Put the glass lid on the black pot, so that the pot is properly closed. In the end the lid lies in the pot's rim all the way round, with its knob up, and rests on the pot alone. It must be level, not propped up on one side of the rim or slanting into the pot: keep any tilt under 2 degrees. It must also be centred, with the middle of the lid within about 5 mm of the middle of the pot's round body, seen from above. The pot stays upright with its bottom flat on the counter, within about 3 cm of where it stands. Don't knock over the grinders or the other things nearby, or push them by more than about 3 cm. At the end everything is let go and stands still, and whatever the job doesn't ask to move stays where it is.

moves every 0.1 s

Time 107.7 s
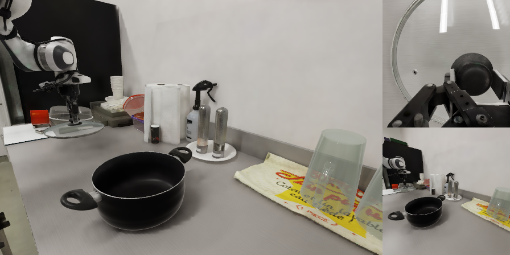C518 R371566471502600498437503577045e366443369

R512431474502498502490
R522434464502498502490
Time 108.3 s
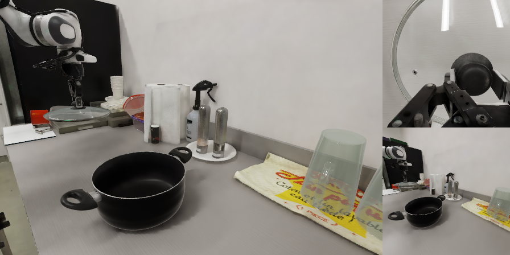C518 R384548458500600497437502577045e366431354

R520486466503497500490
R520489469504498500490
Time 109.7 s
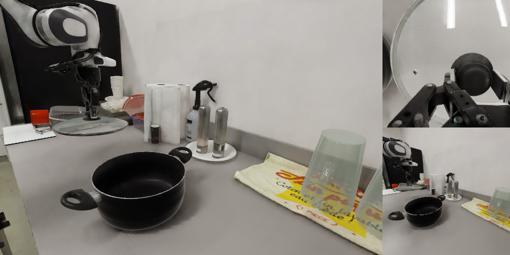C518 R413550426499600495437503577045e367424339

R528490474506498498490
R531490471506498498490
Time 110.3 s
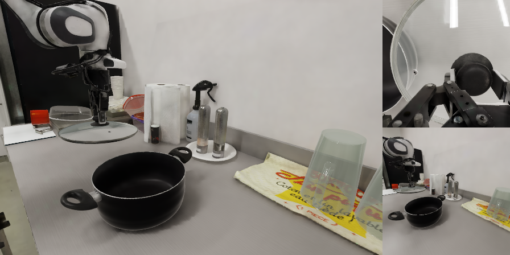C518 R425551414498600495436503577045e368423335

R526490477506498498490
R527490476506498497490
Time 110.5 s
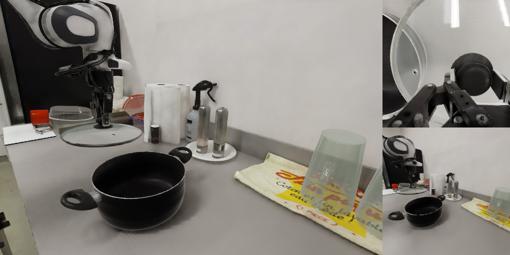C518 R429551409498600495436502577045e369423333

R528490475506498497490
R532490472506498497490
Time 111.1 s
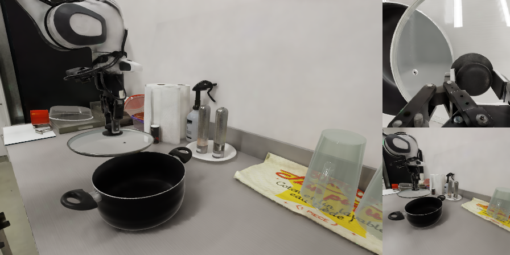C518 R441552397497600495436502577045e371423331

R527490478505498497490
R529491477505498497490
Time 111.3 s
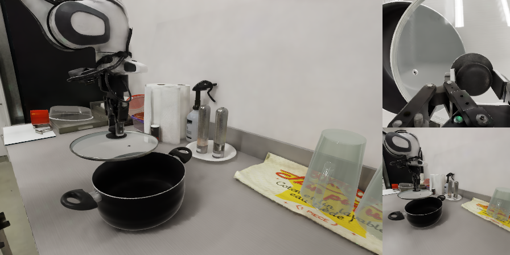C518 R446552392497600496436501577045e372423330

R530492477505498496490
R535492474505498496490
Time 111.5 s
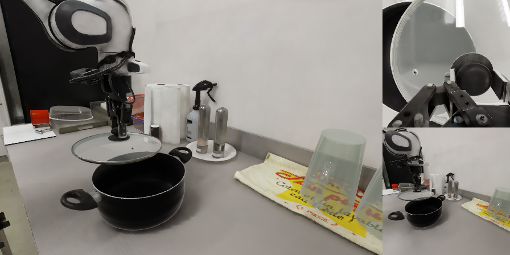C518 R449552388497600496436501577045e372423329

R530492480505498496490
R531493480505498497490
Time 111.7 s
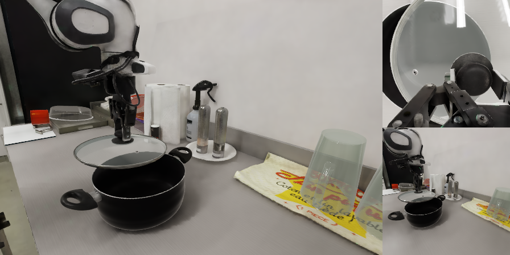C518 R453552383497600496436501577045e373423328

R530494484505498497490
R530494486505498497490
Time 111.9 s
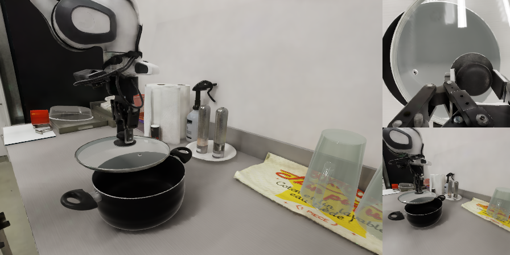C518 R456552379497600496436501577045e374423327

R530495488504498496490
R526495492504498496490
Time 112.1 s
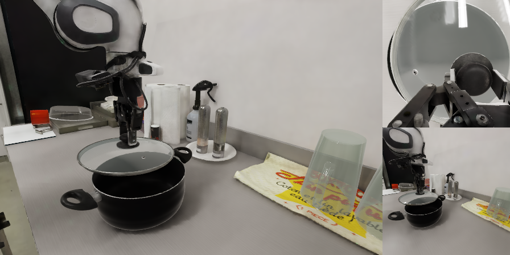C518 R459552376497600496437501577045e375423327

R523495495504498496490
R521494497504498497490
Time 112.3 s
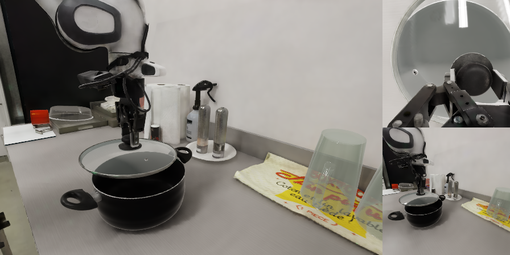C518 R460553375497600496436501577045e376423327

R520494498504498497490
R520494498504498497490
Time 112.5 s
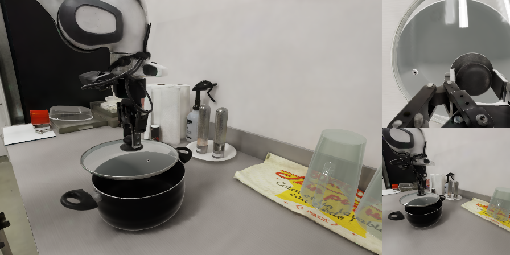C518 R461553374497600497436501577045e376423327

R519494498504498497490
R519494498504498497490
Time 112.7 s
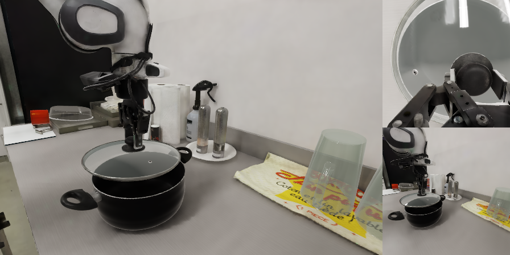C518 R463553373497600497436501577045e377424327

R518494498504498497490
R516493499504498496490
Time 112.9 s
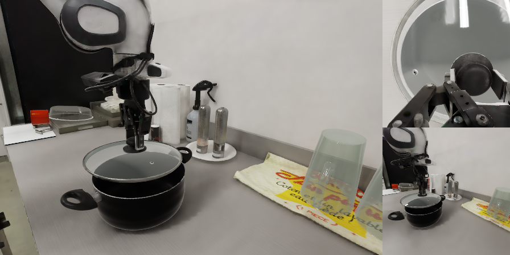C518 R464553372497600497436501577045e377424327

R514493501504498496490
R512493503504498496490
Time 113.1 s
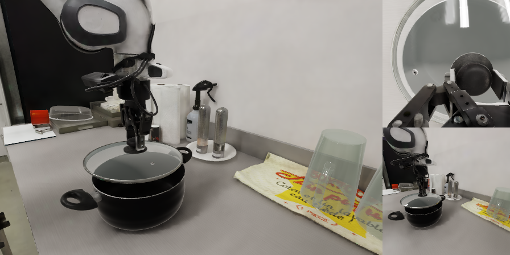C518 R464553372497600497436501577045e377424327

R512493504504498496490
R512493504504498496490
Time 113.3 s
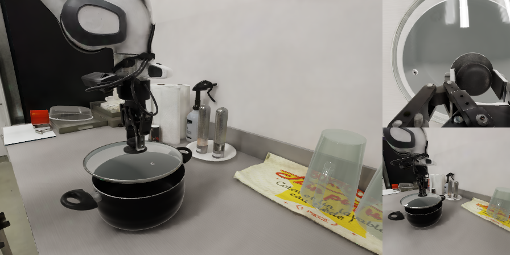C518 R464553372497600497436501577045e377424327

R512493504504499496490
R509494503503499497490
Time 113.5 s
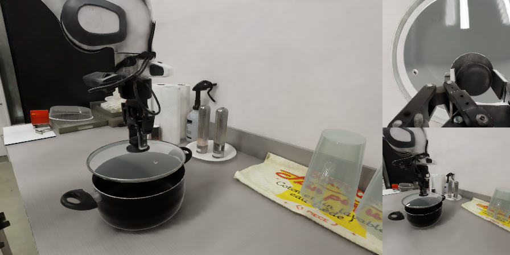C518 R466552372499600499436500576045e377424327

R505495502
R502496501
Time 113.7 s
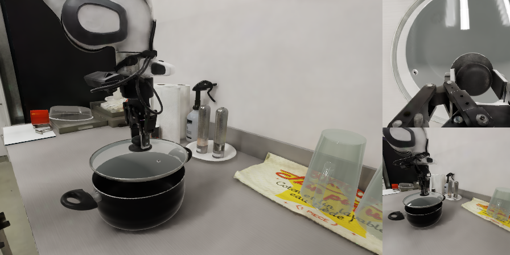C518 R467552373500600500435500576045e378424327

R499498502
R498498501
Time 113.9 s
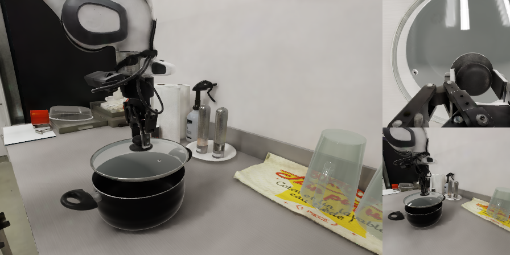C518 R467552373500600500435500576045e378424327

R498498501
R498498500
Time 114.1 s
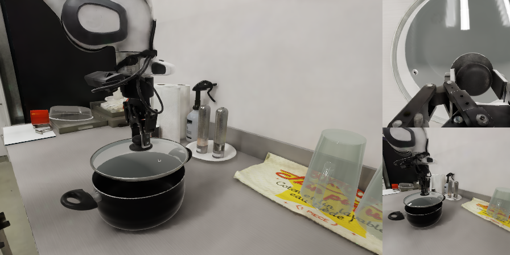C518 R467552373500600500435500576045e378424327

R498498499
R499499499
R499499499
R498499499
R498500499
R498500499
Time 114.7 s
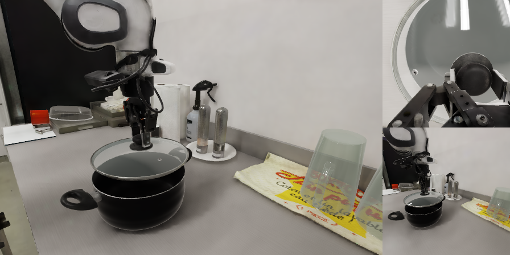C518 R467551373501600500435500576045e377424327

R498500499
R498500499
R497506499499500501490
R496511498499500502490
R496515498498500503490
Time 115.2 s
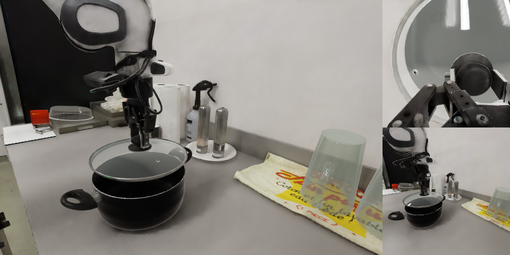C518 R466552373500600500435500576045e377424327

R498519499498500503490
R500521500497500503490
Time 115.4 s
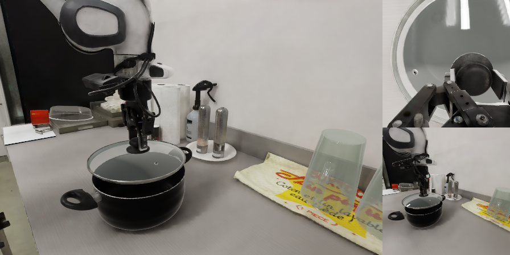C518 R465554372499600499435500576045e378424327

R502522501497500503490
R503518502498500502490
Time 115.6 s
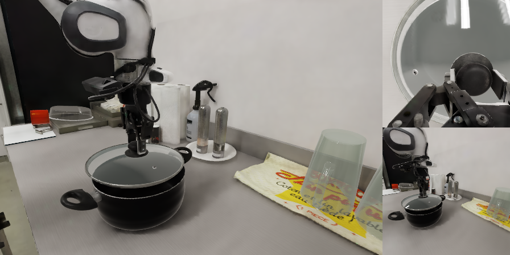C518 R464556372497600498435499576045e379425328

R505516502
R507514503
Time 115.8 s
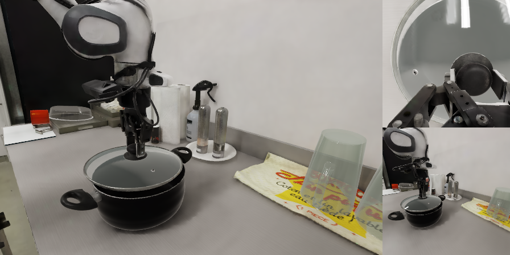C518 R464558372496600498435499576045e380425328

R508512504
R509513504
